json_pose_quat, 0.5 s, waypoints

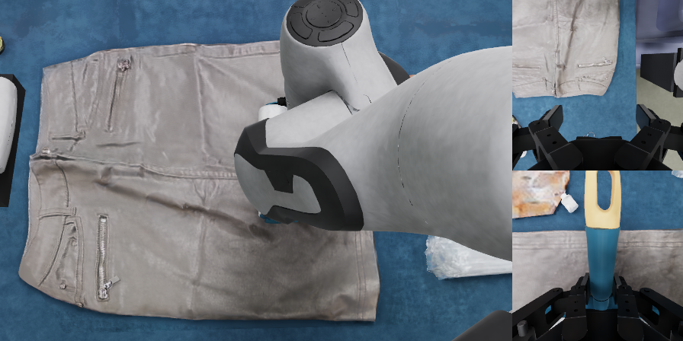R 470 -98 55, -2 -11 -99, -100 -1 2, 25. L 327 246 315, 0 -1 -100, -100 2 0, 85. Camera 152 0 869, 34 0 -94, -1 -100 0
{"right": {"position": [0.470, -0.098, 0.055], "rotation": [0.044, 0.711, -0.701, 0.032], "gripper": 0.025}, "left": {"position": [0.327, 0.246, 0.315], "rotation": [0.003, 0.701, -0.713, 0.003], "gripper": 0.085}}

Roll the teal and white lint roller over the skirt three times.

{"right": {"position": [0.474, -0.179, 0.051], "rotation": [0.038, 0.716, -0.696, 0.038], "gripper": 0.000}}
